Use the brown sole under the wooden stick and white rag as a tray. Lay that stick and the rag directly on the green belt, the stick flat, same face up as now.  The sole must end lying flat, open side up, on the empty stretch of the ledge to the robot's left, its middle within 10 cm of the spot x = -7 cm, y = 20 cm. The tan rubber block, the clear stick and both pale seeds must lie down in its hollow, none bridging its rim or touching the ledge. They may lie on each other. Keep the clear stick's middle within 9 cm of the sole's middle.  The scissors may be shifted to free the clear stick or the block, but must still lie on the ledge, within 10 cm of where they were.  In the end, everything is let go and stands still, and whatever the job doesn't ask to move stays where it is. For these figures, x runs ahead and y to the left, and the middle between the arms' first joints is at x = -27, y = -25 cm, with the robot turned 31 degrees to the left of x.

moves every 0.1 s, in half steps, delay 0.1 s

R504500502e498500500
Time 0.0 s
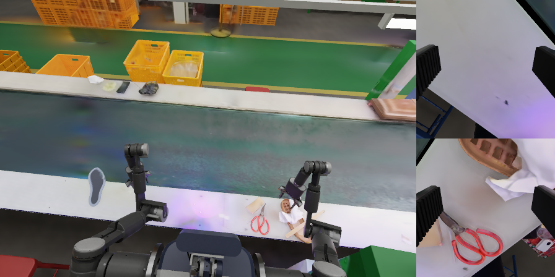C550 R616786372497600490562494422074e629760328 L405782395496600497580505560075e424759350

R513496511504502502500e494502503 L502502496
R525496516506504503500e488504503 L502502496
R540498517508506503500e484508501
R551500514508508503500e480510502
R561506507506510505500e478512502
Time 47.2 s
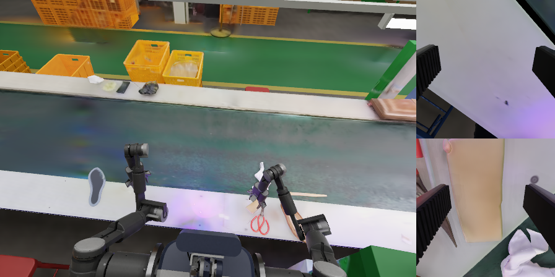C550 R576805379499600501441499581063e620763328 L405782395496600497580505560075e424759350

R499500492e502502498
hold
hold
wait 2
R500512500495500506500e497510492
R500536500482500522500e491522483
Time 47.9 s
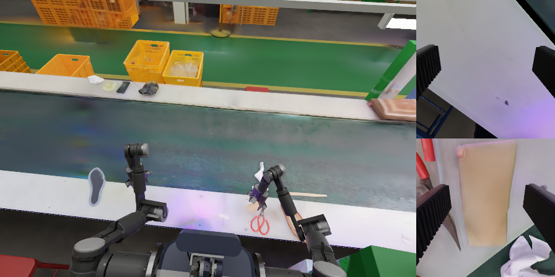C550 R576806377498600498437501578063e620764327 L405782395496600497580505560075e424759350

R502542498478502528500e488524479
R502524498489504515500e493514487
R500506498
hold
hold
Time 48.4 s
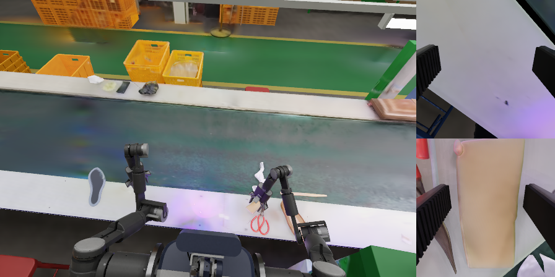C550 R576811377486598489438500578063e619767324 L405782395496600497580505560075e424759350

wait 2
R500500500498500500495
R500500500498500500495
R498500502500500500495
R500500500500500500490
R500500500500500500490
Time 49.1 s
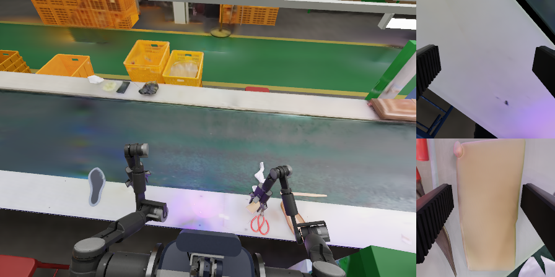C550 R576811377486598488438501578057e619767324 L405782395496600497580505560075e424759350

R500500500500500500490
R500500500500500500490
R500500500500500500495
R500500500500500500490
R500500500500500500495
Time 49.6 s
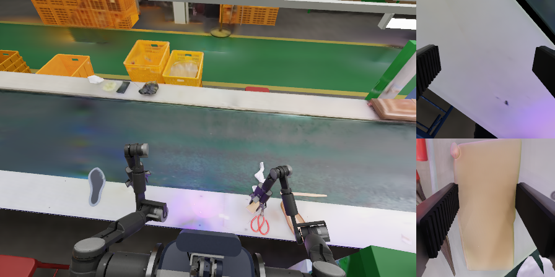C550 R576811377486598489438500578049e619767324 L405782395496600497580505560075e424759350

R500500500500500500495
R500490500500500500495
R500480500500500500505
R500476502
R500476502
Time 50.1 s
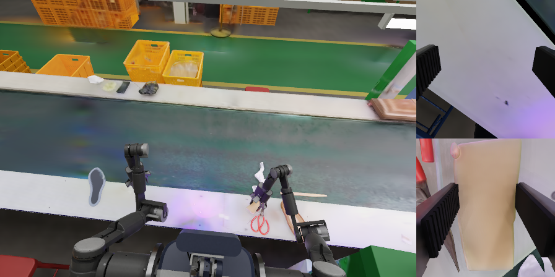C550 R576809377486598488438501578048e619766325 L405782395496600497580505560075e424759350

R500484502
R498494502
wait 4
R500500502e500500500
R502498504500504500500e500500500
R507496509502512498500e498500500
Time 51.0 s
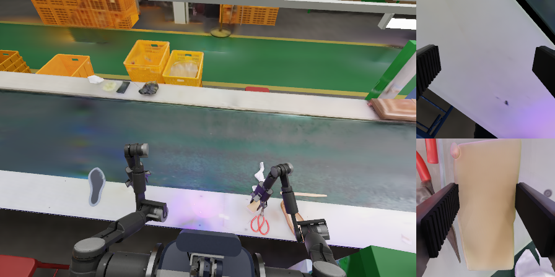C550 R576807377486598488438501579048e619765326 L405782395496600497580505560075e424759350

R509494515502518498500e496500502
R511492517502522498500e494500503
R514490521502528496500e492500505
R516488525504532496500e490498505
R520486526504536496500e490500505
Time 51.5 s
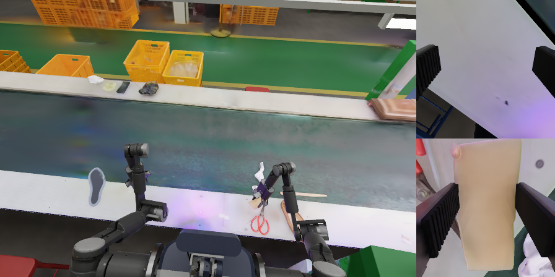C550 R580804382488599494459501591048e617765327 L405782395496600497580505560075e424759350

R524486528504542496500e488498505
R527484530504548496500e488498505
R531482530504552496500e487498507
R535482531504556496500e487498507
R537480529504558498500e485498507
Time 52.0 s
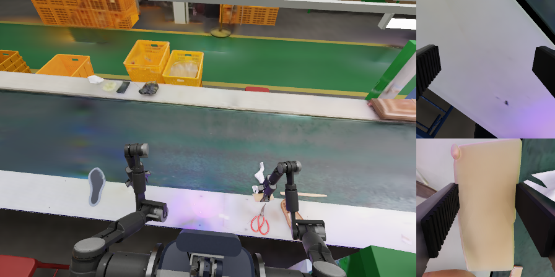C550 R587801389491600501499499600048e614765328 L405782395496600497580505560075e424759350

R540480527504562500500e485498507
R542480525504566500500e485498507
R546482522502568500500e483496509
R550480518502572500500e483496509
R551482514502574502500e483496509
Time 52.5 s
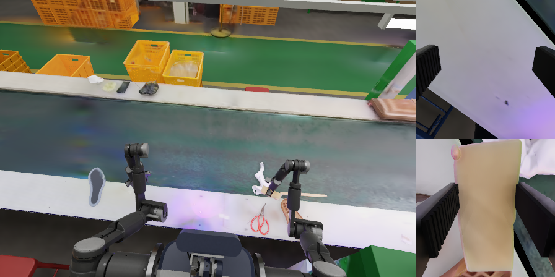C550 R601795396497600508564495577048e610764331 L405782395496600497580505560075e424759350

R553482510502576502500e483496508
R552484504502578502500e483496508
R554486497502580504500e483496508
R555490491500582504500e483496508
R553492487498582504500e483494509
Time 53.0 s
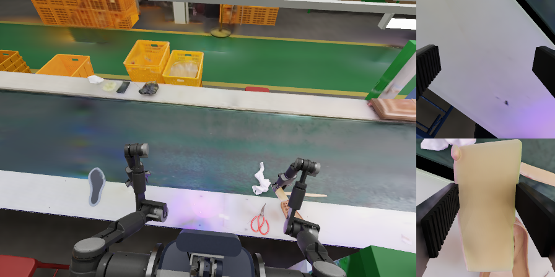C550 R614791397503599510598495520048e606763332 L405782395496600497580505560075e424759350

R551494482498582504500e483494509
R550496476498584504500e483496508
R548498470498584504500e485496507
R543500464496582504500e485496507
R541504460496582504500e485494507
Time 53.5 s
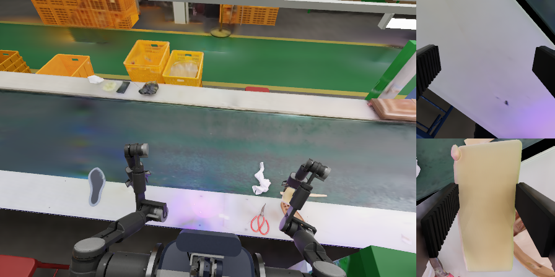C550 R628790390506600504582498443048e602762334 L405782395496600497580505560075e424759350

R536506457494582504500e484496505
R532508451492580505500e485494507
R526508450492578503500e484496505
R522510448492578503500e486496505
R518510448490574503500e486496505
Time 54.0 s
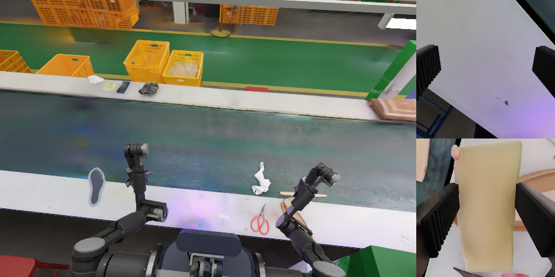C550 R638792376503600494512493401048e598760336 L405782395496600497580505560075e424759350

R514512447488572503500e488496505
R509512445488568501500e488496503
R506510447488566499500e486498503
R500510448488562499500e488496503
R498510450486558501500e490496503
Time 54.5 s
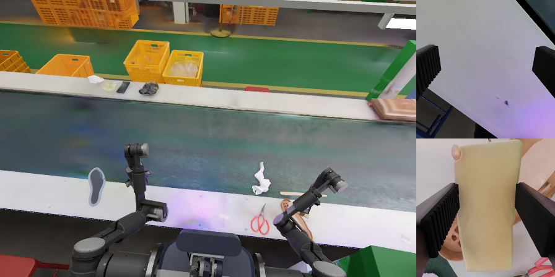C550 R641794363497599484455484412048e596759337 L405782395496600497580505560075e424759350

R496510452486554501500e492496503
R494508456488550499500e490498503
R492508458488546499500e490498501
R491506463488540499500e492498503
R491504467488536499500e494498503
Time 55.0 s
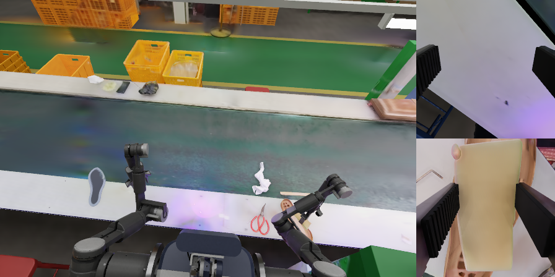C550 R640796351488596476420476445048e593759338 L405782395496600497580505560075e424759350

R491504471490530499500e494498501
R492504477492524499500e496498500
R492504483492520501500e496498500
R495502486494514501500e498498502
R497502492498508500500e498500500
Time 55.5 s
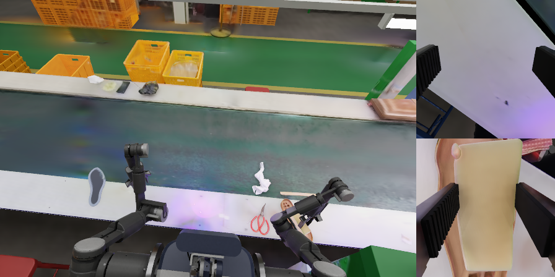C550 R638797345482594471409473469048e592758338 L405782395496600497580505560075e424759350

Re498500500
hold
hold
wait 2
R500512500e499508494
R502538502e502522482
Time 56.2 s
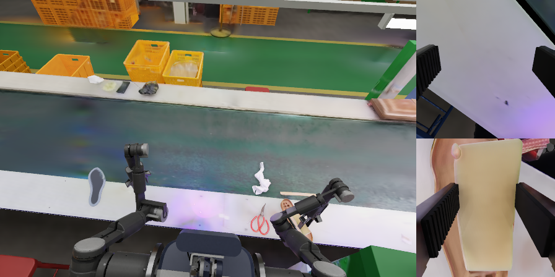C550 R637798345481594472408473471048e592759338 L405782395496600497580505560075e424759350

R502544500e502526478
R501524494e503516486
R502506496
hold
hold
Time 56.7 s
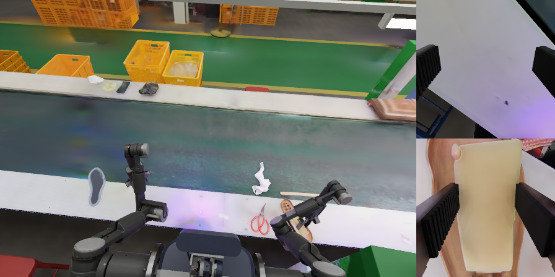C550 R637803345481594472408473471048e592762335 L405782395496600497580505560075e424759350

hold
R500500500500500500527
R500500500500500500527
R500500500500500500522
R500500500500500500507
hold
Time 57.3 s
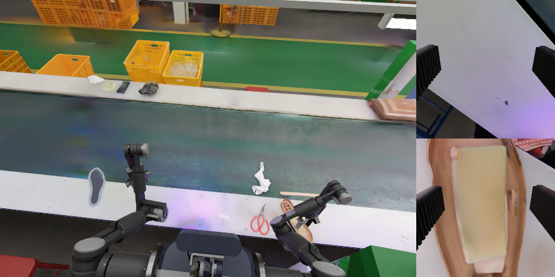C550 R637803345481594472408473471072e592762335 L405782395496600497580505560075e424759350

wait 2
R500494500
R500486500
R500482500
R502480502
R502488502
hold
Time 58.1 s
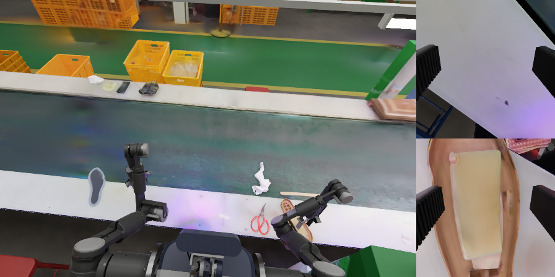C550 R637800344481594471408473471072e593761336 L405782395496600497580505560075e424759350

hold
hold
R499500506e500498502
R498500526498498498500e501492506
R498500550497496494500e501486512
R496498575497492492500e501480516
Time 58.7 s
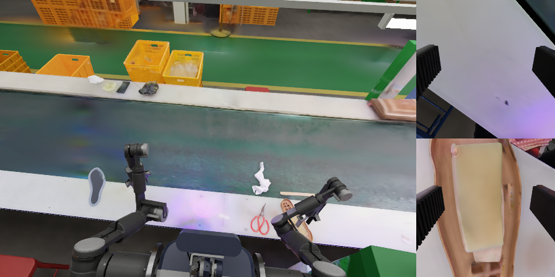C550 R637800350483594470408474471072e594759338 L405782395496600497580505560075e424759350

R490496589497490490500e502474520
R480494600495490488500e504470522
R472496601495492486500e504466524
R468496597494494482500e504466524
R463498587494494482500e504464522
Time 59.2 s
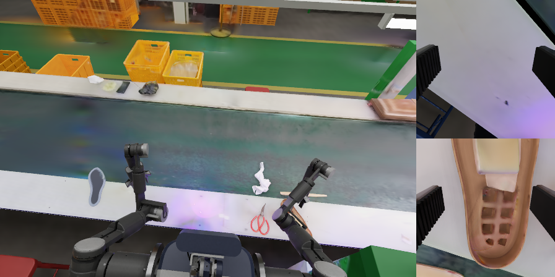C550 R632800372495594466407483467072e594753342 L405782395496600497580505560075e424759350

R462502573492496483500e506466522
R465504559492498483500e506466520
R472504543494500482500e505470516
R476504530495502484500e505476512
R484506519495502488500e505480510
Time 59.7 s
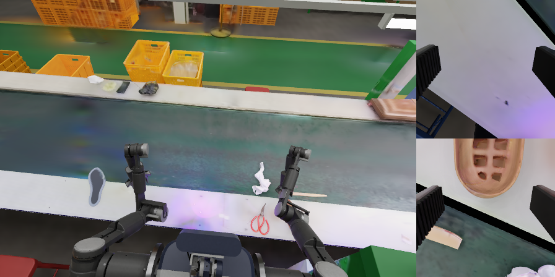C550 R623802388511591460405497468072e595745347 L405782395496600497580505560075e424759350

R493502511497500494500e503488506
Re500496502
hold
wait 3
R507510483e501520488
R522532448e505562463
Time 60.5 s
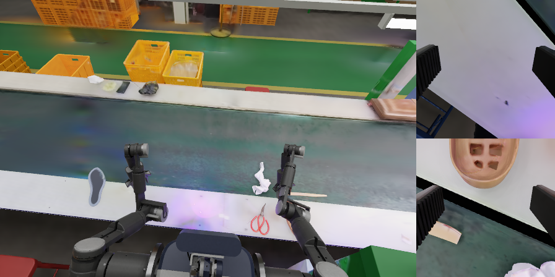C550 R622802389513591460405499468072e596746346 L405782395496600497580505560075e424759350

R531548419e509592441
R526542426e507578445
R513522461e504536472
R503506488
hold
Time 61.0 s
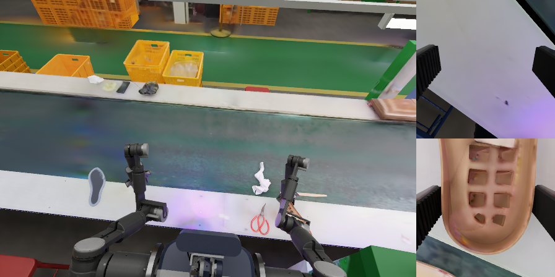C550 R627809377513590459405499468072e597758338 L405782395496600497580505560075e424759350

hold
hold
R500500500500500500460
R500500500500500500460
R500500500500500500460
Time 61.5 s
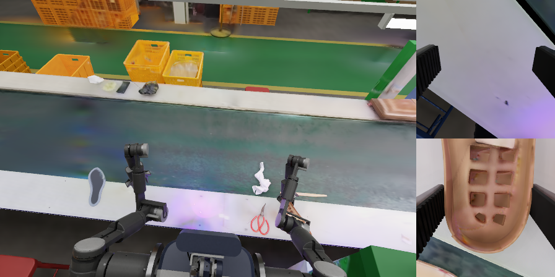C550 R627809377513591460405499468064e597758338 L405782395496600497580505560075e424759350

R500500500500500500460
R500500500500500500460
R500500500500500500460
R500490500
R500480500
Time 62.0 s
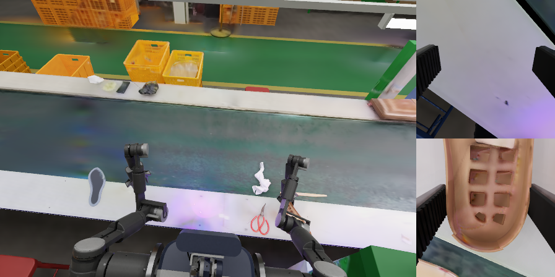C550 R627808377513590459405499468063e597758338 L405782395496600497580505560075e424759350

R500474502
R502472502
R502482502
R502494502
hold
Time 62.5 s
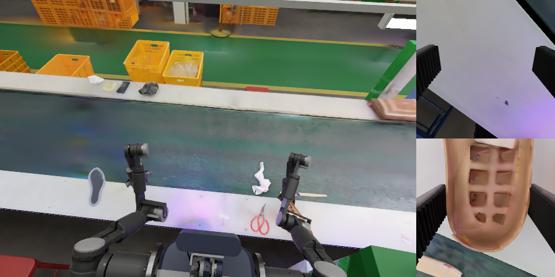C550 R627804376513590459405499468063e597756339 L405782395496600497580505560075e424759350

hold
R494500504500494500490e496500498
R477498514502476500490e486506495
R452494526504454500490e473512488
R427492536504432500490e462516483
R403490540504416500490e456520478
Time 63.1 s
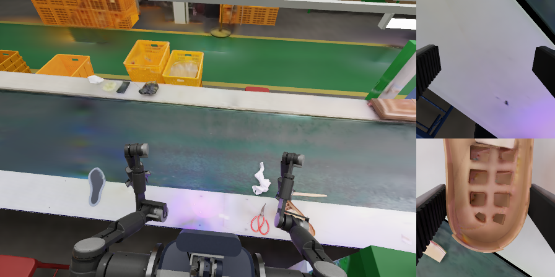C550 R619802382524591467420500440063e593758337 L405782395496600497580505560075e424759350

R381488538502406500490e451522472
R364486532502402498490e449520470
R357484522500402498490e453520470
R360486510500408498490e457516472
R374488501500420496490e466514475
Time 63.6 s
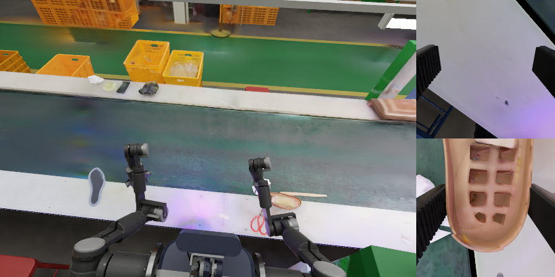C550 R586798389541591498496500400063e583763331 L405782395496600497580505560075e424759350

R399490493500438496490e472510480
R439494493500464498490e483506487
R476498496500488500490e494502495
R494500499
hold
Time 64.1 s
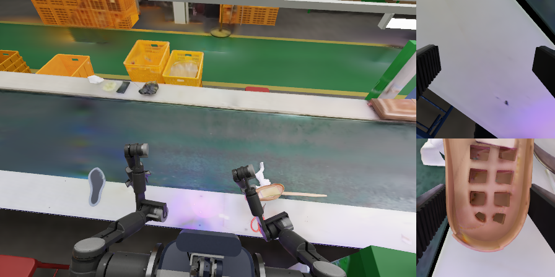C550 R572797388541591510526499403063e578764327 L405782395496600497580505560075e424759350

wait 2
R496500502500496500490e500498502
R485500509498488500490e500496504
R471500518496476502490e499492506
R456498528496464502490e497490508
R440498531496454502490e497488510
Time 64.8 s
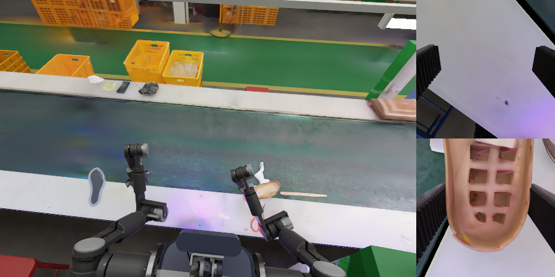C550 R566798391538591514542497409063e578763328 L405782395496600497580505560075e424759350

R427500534494446503490e497484514
R413498536494438503490e495480516
R400498533494432503490e496478518
R390498525494426503490e496476520
R383498518494420503490e496474520
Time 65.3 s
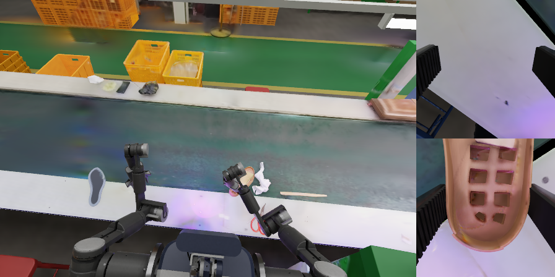C550 R542798399522594527586494450063e577758332 L405782395496600497580505560075e424759350

R376500510494418503490e496472520
R373500499494418501490e494468523
R375500489496418500490e494466523
R378500478498418502490e496468522
R383500470498420502490e498468520
